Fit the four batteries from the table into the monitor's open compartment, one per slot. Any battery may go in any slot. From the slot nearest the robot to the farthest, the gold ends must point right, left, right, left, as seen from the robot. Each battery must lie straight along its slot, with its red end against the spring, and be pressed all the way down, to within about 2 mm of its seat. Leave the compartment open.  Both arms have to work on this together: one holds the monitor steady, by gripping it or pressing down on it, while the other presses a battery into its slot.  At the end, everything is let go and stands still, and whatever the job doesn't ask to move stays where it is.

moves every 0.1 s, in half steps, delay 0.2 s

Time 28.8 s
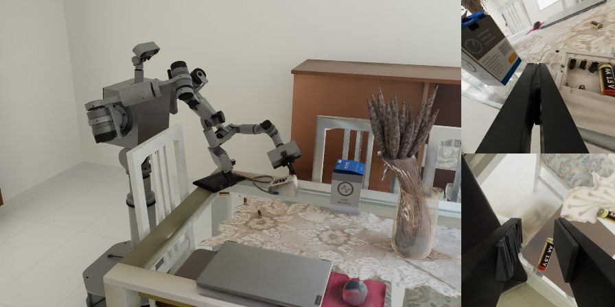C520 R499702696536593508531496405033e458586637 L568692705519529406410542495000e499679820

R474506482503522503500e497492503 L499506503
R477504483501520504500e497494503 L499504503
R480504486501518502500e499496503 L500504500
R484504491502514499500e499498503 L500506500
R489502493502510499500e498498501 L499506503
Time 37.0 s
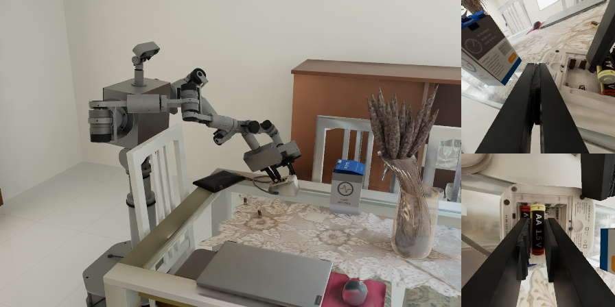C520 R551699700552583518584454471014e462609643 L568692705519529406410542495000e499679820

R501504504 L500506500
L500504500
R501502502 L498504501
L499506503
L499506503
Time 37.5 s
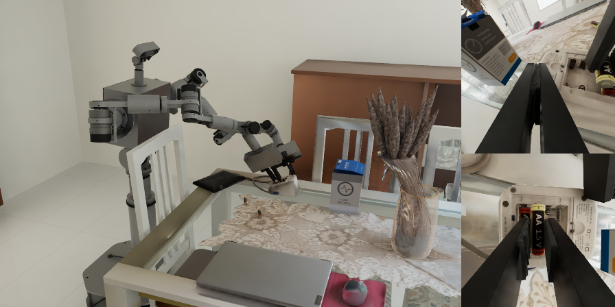C520 R552699701552583518584454471014e462610644 L568692705519529406410542495000e499679820

L498504501
L500504500
L501506502
L499504503
L498504501
L500506500
L499506503
R501502502 L499504503
R503504503 L498504501
R501504504 L500504500
R501504502 L501506502
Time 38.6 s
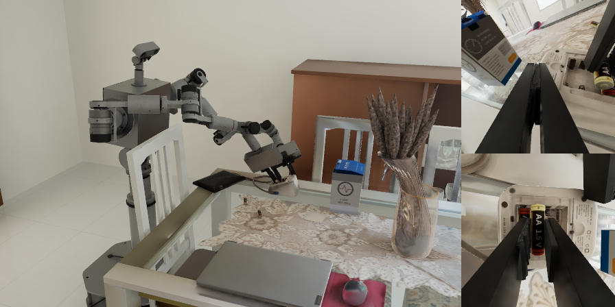C520 R552700701552583518584454471014e462610645 L568692705519529406410543495000e499679820

R501502502500500500514 L499506503
R501500502500500500506 L498504501
L500504500
L501506502
L499506503
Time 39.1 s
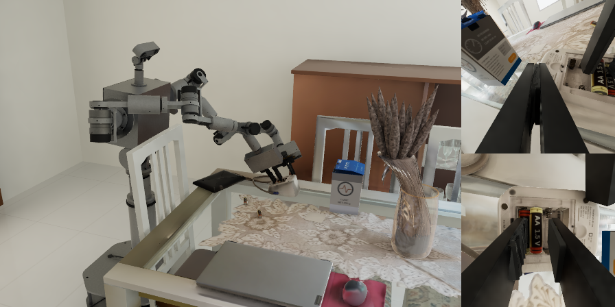C520 R552700702552583518584454471021e462611646 L568692705519529406410543495000e499679820

L498504501
L498504501
R498494501 L501506502
R496490499 L501506502
R496488499 L498504501
R497488499500502500500 L498504501
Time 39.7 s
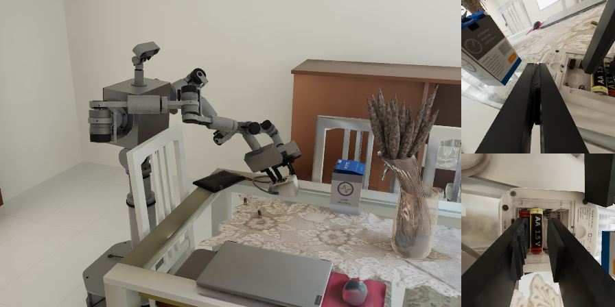C520 R552700702552583518584454471020e462611646 L568692705519529406410542495000e499679820

R500494500 L501506502
L501506502
L498504501
L498504501
L499506503
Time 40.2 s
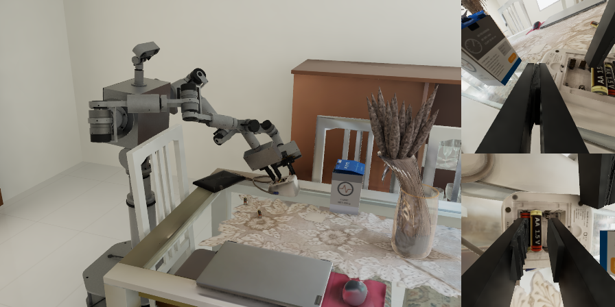C520 R551698702552583518584454470020e462609645 L568692705519529406410542495000e499679820

L499506503
L500504500
L500504500
R500500500500500500480 L499504503
R500502500500500500480 L499506503
L500506500
R500502500 L500504500
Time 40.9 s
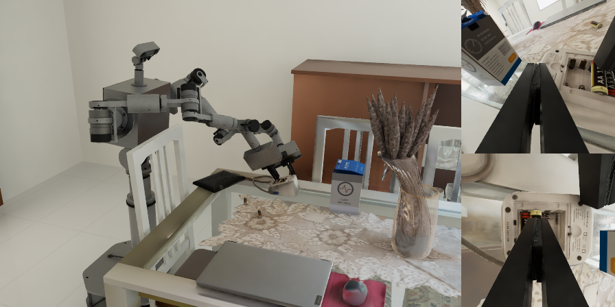C520 R551698702552583518584454470000e462609645 L568692705519529406410543495000e499679820

R502504499 L498504501
R502506499 L499504503
R502506499 L499506503
R502506499 L500506500
R502506499 L500504500
R502506499 L499504503
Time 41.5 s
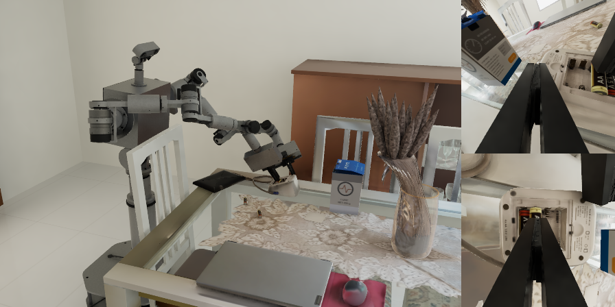C520 R551699701552584518584454471000e462610645 L568692705519529406410543495000e499679820

R502506499 L499506503
R500506500 L498506501
R500506500 L498504501
R502506499 L501506502
R502504499 L500506500
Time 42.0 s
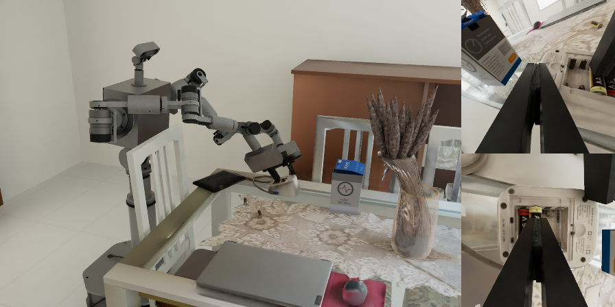C520 R552700701552583518584454470000e462611646 L568692705519529406410543495000e499679820

R500504500 L498504501
L499504503
R502504499 L499504503
R502504499e500512494 L501506502
Re502512493 L500506500
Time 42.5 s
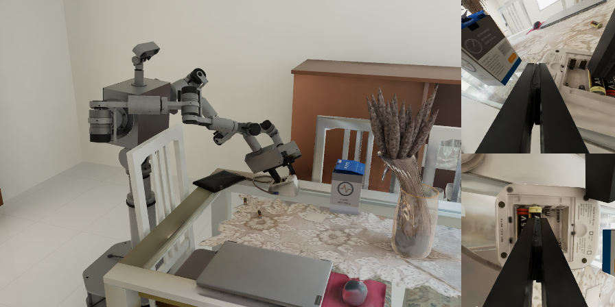C520 R552701701552583517584454470000e462612646 L568692705519529406410543495000e499679820

R500500500 L498504501
L499504503
R499500498 L498506501
R497498499 L498506501
L499504503
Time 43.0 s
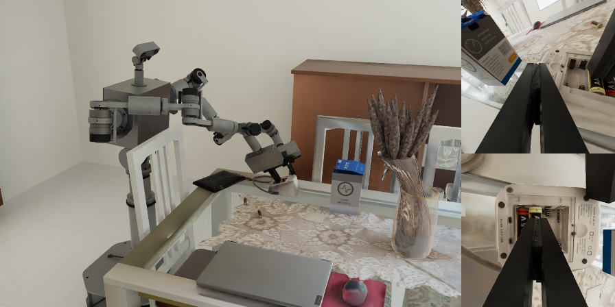C520 R553701701552583518584454470000e462613645 L568692705519529406410543495000e499679820

R496488501 L501504502
R492478503 L500506500
R464454483500500500533 L498506501
R435436462500500500533 L499504503
R446440458499500498513 L498504501
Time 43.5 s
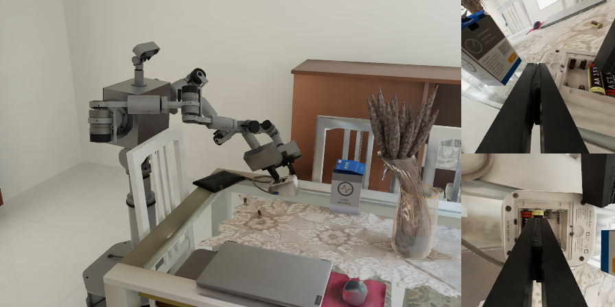C520 R549698702552584518584455470010e462609643 L568693705519529406410543495000e499679820

R459454470 L498506501
R478476487 L499506503
R497492497 L501504502
L500504500
L498504501
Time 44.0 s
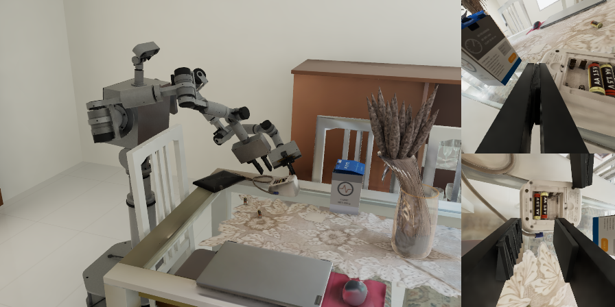C520 R538687695552583518584454470033e460593631 L568693705519529406410543495000e499679820

L499506503
L499506503
L498504501
L500504500
R507500508499498498500e502508506 L500506500
R526506525e507532519 L498504501
R543516537501498497500e512560532 L499504503
R548532538e512576538 L499506503
R541548525e506580540 L498504501
R526554512501504504500e502570535 L500504500
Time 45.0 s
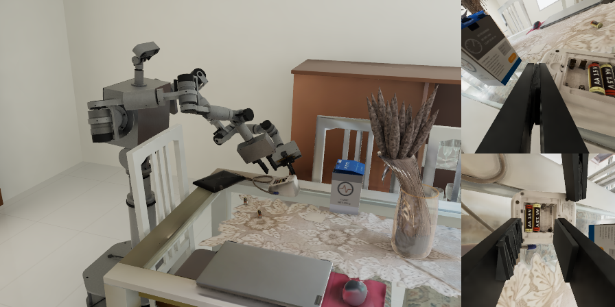C520 R547689701554582519583452472033e461601636 L568693705519529406410543495000e499679820

R510538503500504506500e500544523 L501506502
R503518501e500518511 L499504503
R500504500 L498504501
L498506501
L498506501
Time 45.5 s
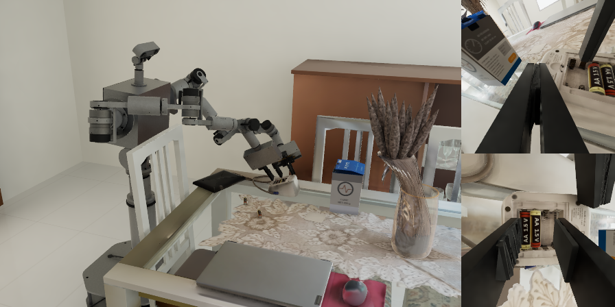C520 R551697702552584518584454470033e462613642 L568693705519529406410543495000e499679820

L501504502
L501504502
L498504501
L498504501
L499506503
R502504499500500500467 L499506503
R504508499500500500467 L500504500
R502508499500500500493 L500504500
R500504500 L499506503
R502504499 L498506501
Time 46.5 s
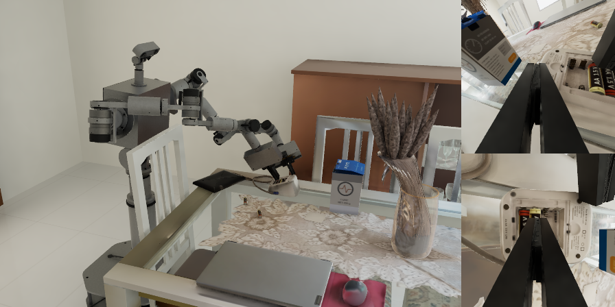C520 R551698702552584518584454470000e462613642 L568693705519529406410543495000e499679820

R502506499 L498504501
R500506500 L499504503
R500504500 L501506502
R502504499 L500504500
R502506499 L498504501
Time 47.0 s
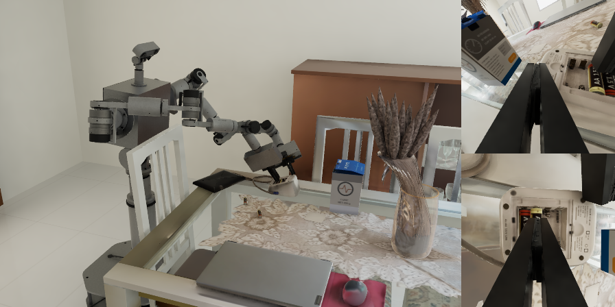C520 R551699701552584518584454470000e462614642 L568693705519529406410543495000e499679820

R502506499 L499506503
R502504499 L499504503
R502504499 L500504500
R500504500 L500506500
R500504500 L498504501
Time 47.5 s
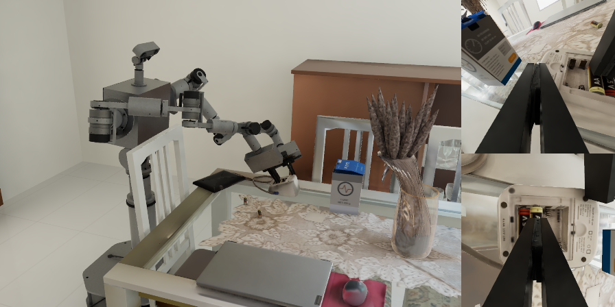C520 R552700701552584518584454470000e462615643 L568693705519529406410543495000e499679820

R503504501 L499504503
L499506503
R500502500 L498506501
R500502500 L500504500
R502504499 L501504502
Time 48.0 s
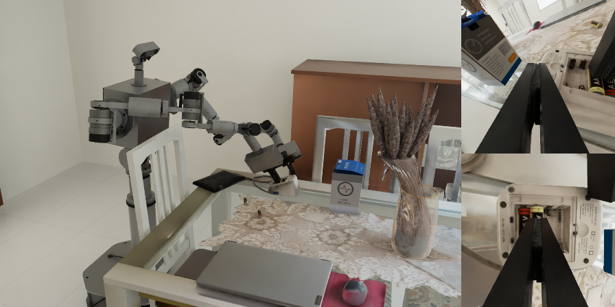C520 R552701701552584518584454470000e462616643 L568693705519529406410543495000e499679820

L499504503
R500500500 L498504501
L498506501
L498506501
R497498499 L500504500
R497496499 L501504502
L498506501
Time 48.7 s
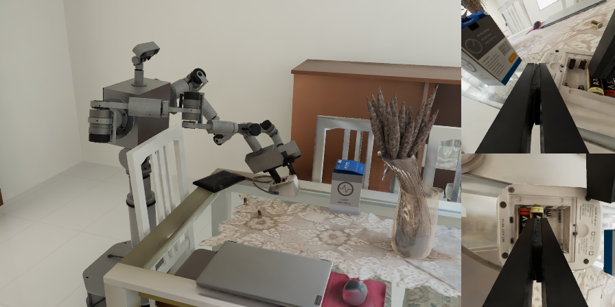C520 R552701701552584518584454470000e462616643 L568693705519529406410543495000e499679820

R496490501 L498504501
R492478503 L499504503
R463454481500500500533 L499506503
R435434462500500500533 L500504500
R446440458499500498513 L500504500
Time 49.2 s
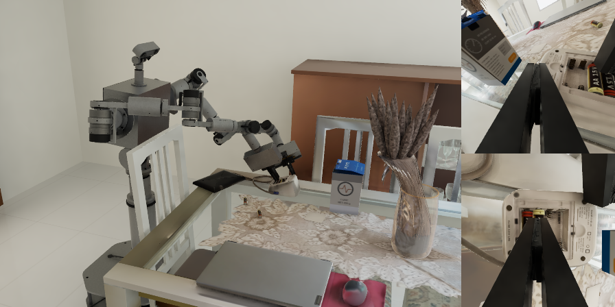C520 R547696701551584519584455469020e462611639 L568693705519529406410543495000e499679820

R459454470 L499504503
R477476485 L498504501
R496492495 L498506501
L499506503
L500504500
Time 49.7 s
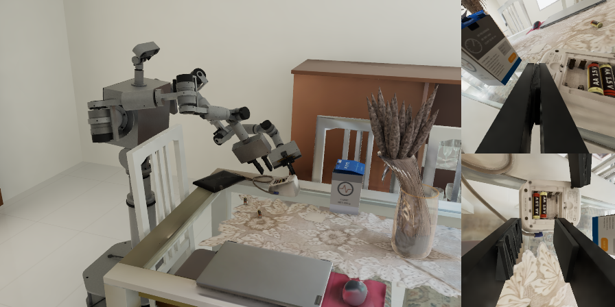C520 R539686695552583518584454469033e461599628 L568693705519529406410543495000e499679820

L500504500
L498504501
L498504501
L499506503
R510498511499498498500e503510509 L499504503
R535498538502494493500e508534527 L498504501
R555506563505494490500e510564550 L500506500
R559528564504498492500e506584564 L500504500
R547546542e500584566 L498504501
R526560525501504504500e495574555 L498504501
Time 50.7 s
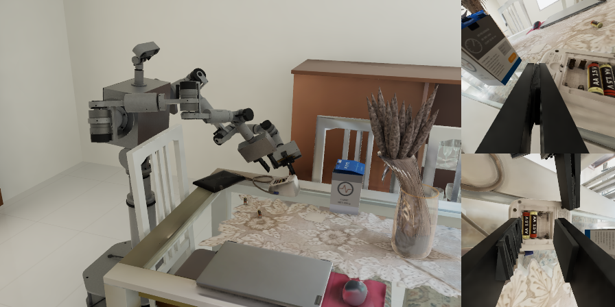C520 R548687703556580521582450472033e462606633 L568693705519529406410543495000e499679820

R510548509499504504500e494548536 L499506503
R499524504e497520516 L498506501
R497504503 L498504501
L498504501
L500506500
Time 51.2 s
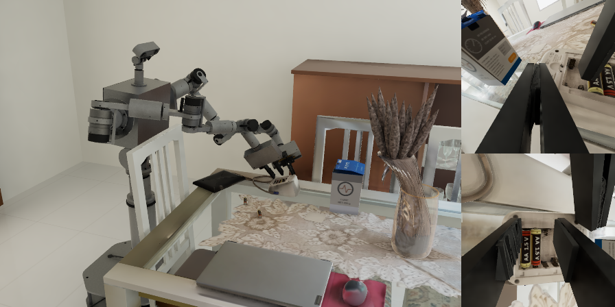C520 R553697708556581520582451471033e462620643 L568693705519529406410543495000e499679820

L501506502
L499504503
L498504501
L498504501
L498504501
R502504499500500500467 L500506500
R504508499500500500467 L501506502
R502508499500500500492 L498504501
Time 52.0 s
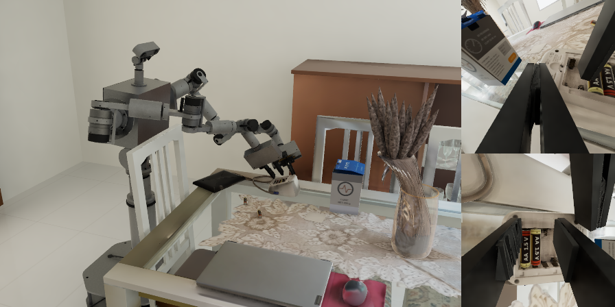C520 R553697708556580520582451471008e462620643 L568693705519529406410543495000e499679820

R500504500 L498504501
R502504499 L498504501
R502506499 L498504501
R500506500 L498504501
R502506499 L501506502
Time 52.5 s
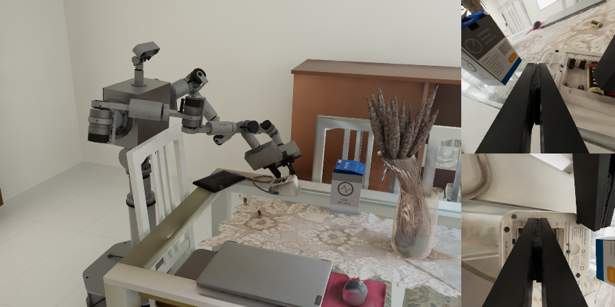C520 R553698708556580520582450470000e461621644 L568693705519529406410543495000e499679820

R502506499 L501506502
R500504500 L498504501
R500504500 L498504501
R502506499 L500504500
R502506499 L498504501
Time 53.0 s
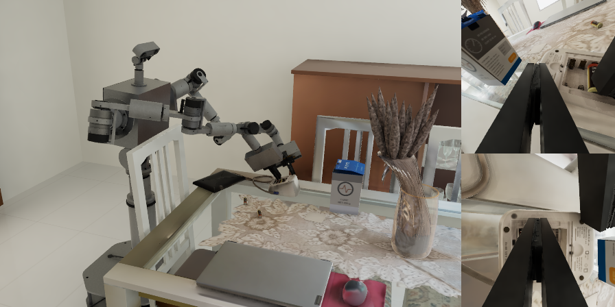C520 R554700707556580520582451470000e461621645 L568693705519529406410543495000e499679820

R502504499 L499504503
R502504499 L501504502
L498504501
R500502500 L498504501
R500504500 L500506500
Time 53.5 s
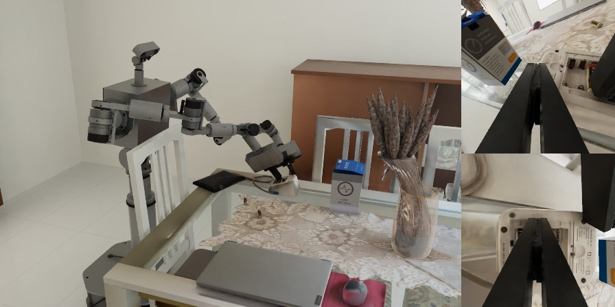C520 R554701707556580520582450471000e461622645 L568693705519529406410543495000e499679820

L498506501
R500504500 L499504503
L499504503
R502502499 L498504501
R502504499 L500506500
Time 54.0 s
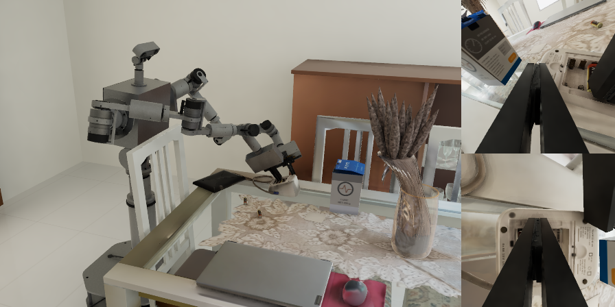C520 R555701707556580520582450470000e461623646 L568693705519529406410543495000e499679820

R500500500 L500506500
R500500500 L498504501
R499500498 L499504503
R497498499 L499504503
L498504501
R496490501 L498506501
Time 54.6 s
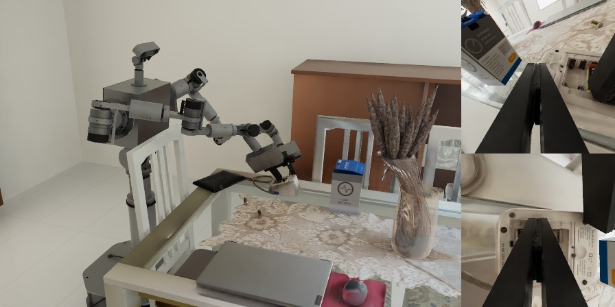C520 R554701707556580520582451470000e461622645 L568693705519529406410543495000e499679820

R492478503 L500504500
R474464488500500500533 L500504500
R458456473500500500533 L499504503
R466462470497500499513 L498504501
R474470480 L500506500
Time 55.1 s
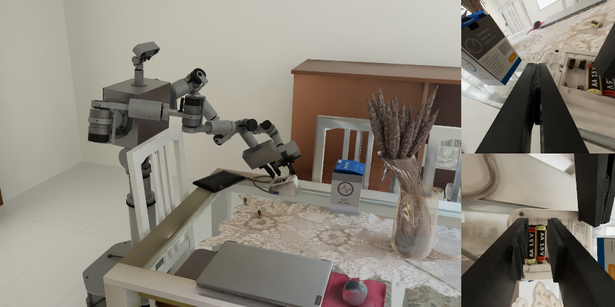C520 R548695705555581520582451470033e462618639 L568693705519529406410543495000e499679820

R486484490 L499506503
R499494496 L499504503
L498504501
L498504501
L500504500
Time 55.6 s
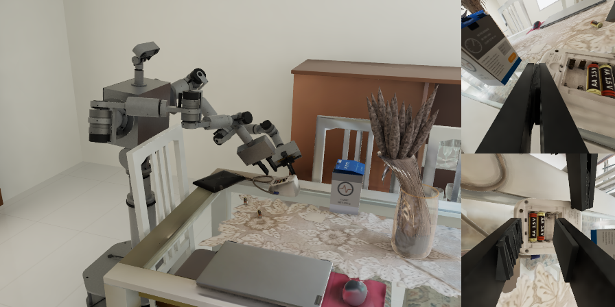C520 R545691703556581520582451470033e463612632 L568693705519529406410543495000e499679820

L500506500
L498504501
L498504501
L499504503
R499502498e501500496 L499504503
R500504494503504501500e501500496 L500506500
R500504489506510504500e501500496 L500506500
R498506484506516506500e501500496
R497510480507520508500e501498496 L498504501
R497512475510524509500e501498496 L498504501
R497512469512530510500e500498494 L498504501
R498514465512532510500e500496494 L498504501
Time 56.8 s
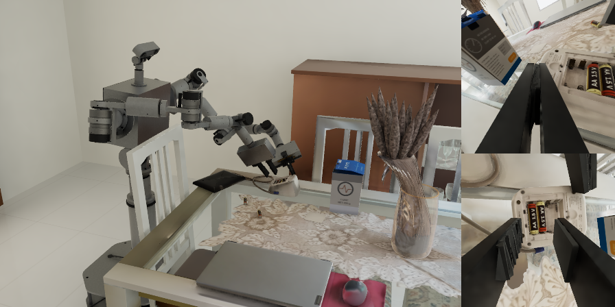C520 R545693699554582517579457457033e463612631 L568693705519529406410542495000e499679820

R497514463512536510500e500496494 L499504503
R496514461513540512500e501498496 L501504502
R496516459515542512500e500498494 L500506500
R494516453515546512500e499496492 L498504501
R491516452516550514500e499496492 L498504501
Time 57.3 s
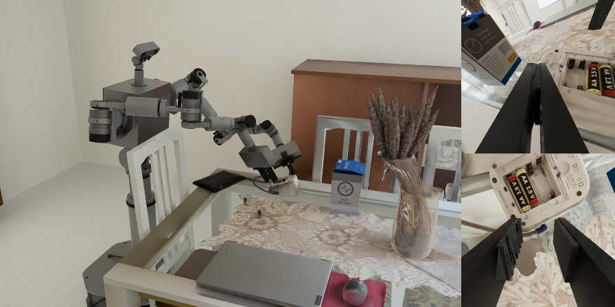C520 R544697689549586510563473427033e462612629 L568693705519529406410543495000e499679820

R492514454517550511500e499496492 L498504501
R490514450515552512500e498496490 L498504501
R490512448515556512500e499496492 L500506500
R489510453516556509500e498496490 L501506502
R488510449513556508500e498494490 L498504501
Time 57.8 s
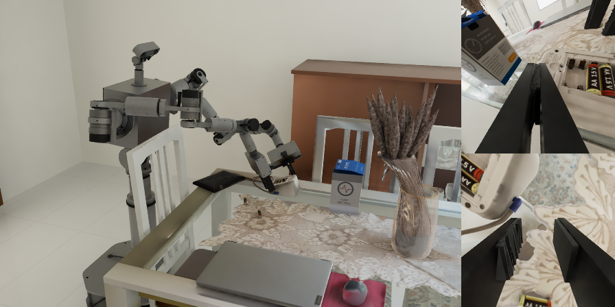C520 R541701676541591501522491403033e462611627 L568693705519529406410543495000e498679820

R488510449513558508500e499496492 L498504501
R487510452513558508500e499496492 L499504503
R485508452511558507500e499496492 L498504501
R485506454510558505500e499496492 L500504500
R486504456510556505500e499496492 L500504500
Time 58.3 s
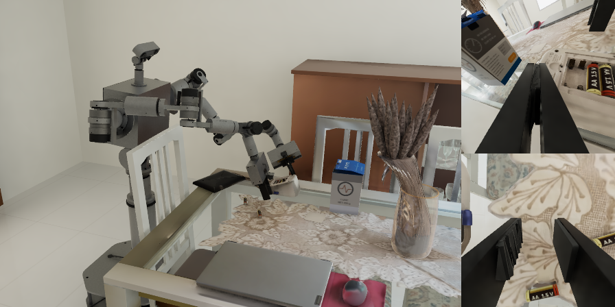C520 R537704662531595492461505408033e462609624 L568693705519529406410543495000e499679820

R484504457510554505500e499496492 L498506501
R486504461508552504500e499496492 L498506501
R486502462506550504500e500496494 L501504502
R486500467507548502500e499496492 L499504503
R487500469506546500500e498494490 L498504501
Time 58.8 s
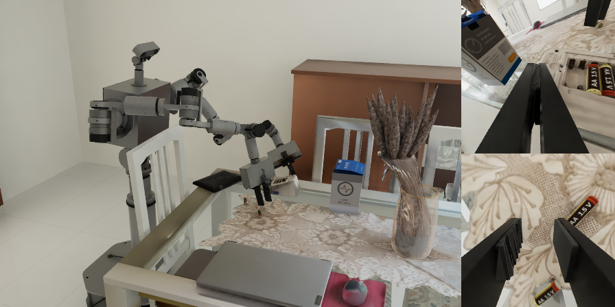C520 R533705652522597487424509436033e462608622 L568693705519529406410543495000e499679820

R487500471505542502500e500496494 L500504500
R489500474503538503500e499498496 L500504500
R489500476503534501500e499498496 L498504501
R491500480502530499500e500496494 L498504501
R494500483502524499500e498498494 L499506503
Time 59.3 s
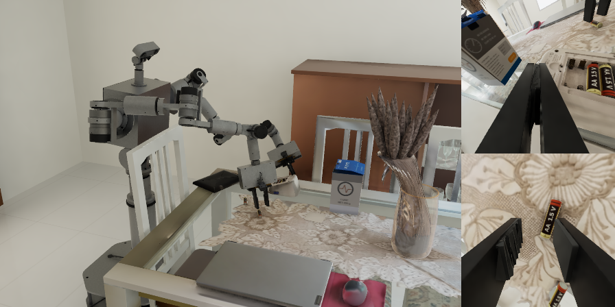C520 R530705644515598485404510475033e462607621 L568693705519529406410543495000e499679820

R495500487502518499500e499500496 L499506503
R495500491500514500500e499500498 L500504500
R498500494501508502500e500500500
Re500500500 L499504503
L498504501
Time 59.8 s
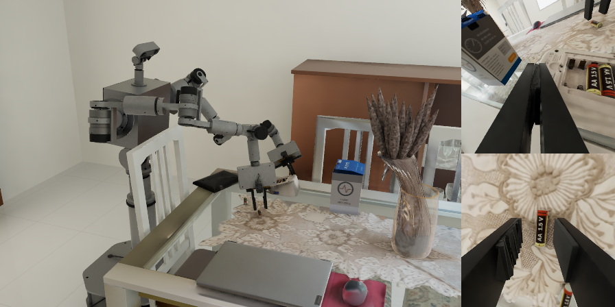C520 R528704640512598484401511491033e461607620 L568693705519529406410543495000e499679820

L500504500
L501504502
L498506501
L498504501
L498504501
L498504501
L499506503
R494508496499506503491 L500504500
R491518493498510507491
R494524496500506506500 L499504503
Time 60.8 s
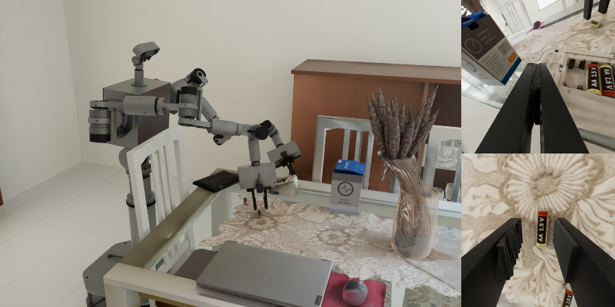C520 R528705640511598483401510492030e461607620 L568693705519529406410543495000e498679820

R499526498 L498504501
R501522497 L498504501
R501518497 L499504503
R499512498 L500506500
R499508498 L500506500
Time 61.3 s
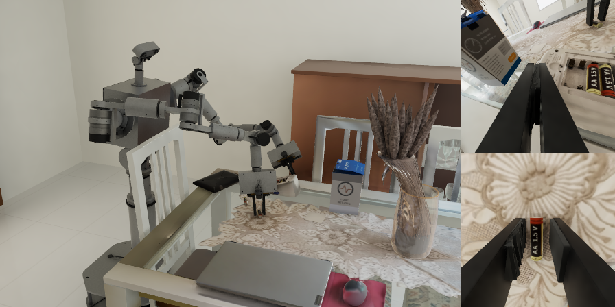C520 R527711639507598483400507496025e462612623 L568693705519529406410543495000e499679820

R500506500
L498504501
R500502500500500500484 L498504501
R500500500500500500484 L499504503
R500500500500500500495 L498504501
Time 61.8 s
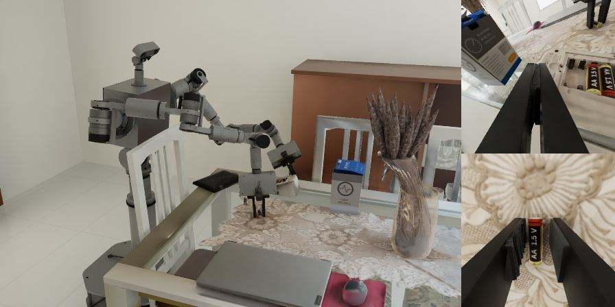C520 R527712639507598483400506496019e462613623 L568693705519529406410542495000e499679820

R500500500500500500495 L500504500
L501504502
R500488500500500500504 L498504501
R500476500 L498504501
R508454516501484497500 L498506501
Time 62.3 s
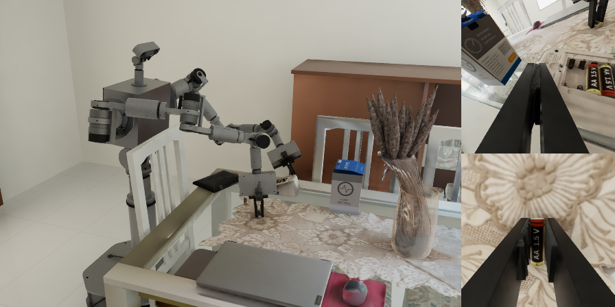C520 R527711639507598483400506496014e462612623 L568693705519529406410543495000e499679820

R516436532501468497500 L500506500
R519430540502464499500 L501504502
R519430540502464499500
R519430540501464497500 L498504501
R519432540501466496500 L498504501
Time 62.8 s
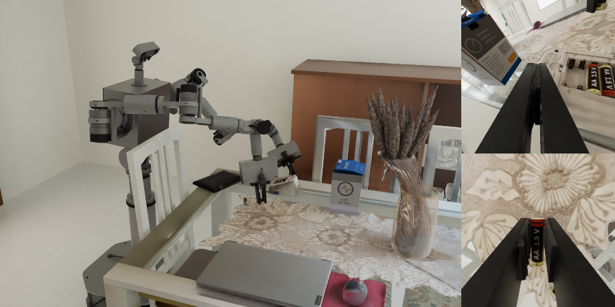C520 R530698645511598486404507474014e462605623 L568693705519529406410542495000e499679820

R514444533499466496500 L498504501
R511458526499464496500 L500504500
R507478512499480498500 L501506502
R501492502 L498504501
hold
